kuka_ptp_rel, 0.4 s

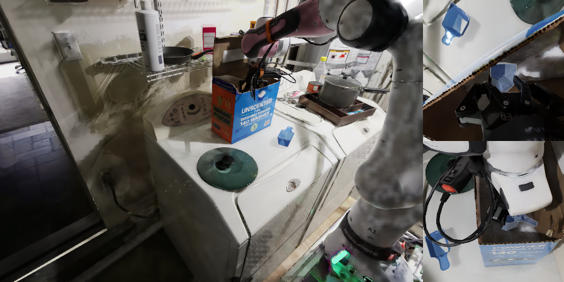R joints -17 19 1 -98 3 120 13, 637 -175 154, 5 3 -100, 49 87 5, 64. Camera 1 537 564, 65 -49 -58, -59 -80 2

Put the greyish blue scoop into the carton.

PTP_REL {A1 -0.15, A2 0.04, A3 0.27, A4 -0.13, A5 -0.40, A6 0.33, A7 0.23}
GRIP(23.6)
